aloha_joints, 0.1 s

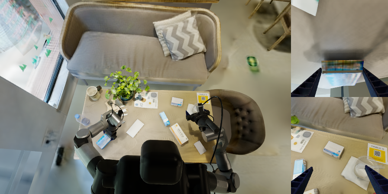R joints 1 -49 -12 -126 -50 61 -86, 436 -320 242, 77 21 -60, 28 -96 2, 103. L joints -49 54 -68 -83 66 89 87, 253 347 23, -32 28 -90, -66 -75 -1, 81. Camera 69 32 1355, 38 1 -92, 3 -100 0
[-0.848, 0.934, -1.183, -1.441, 1.147, 1.557, 1.523, 0.79, 0.016, -0.847, -0.205, -2.205, -0.876, 1.060, -1.506, 1.00]

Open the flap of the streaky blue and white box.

[-0.850, 0.931, -1.182, -1.437, 1.147, 1.558, 1.525, 0.72, 0.016, -0.847, -0.205, -2.205, -0.876, 1.060, -1.506, 1.00]
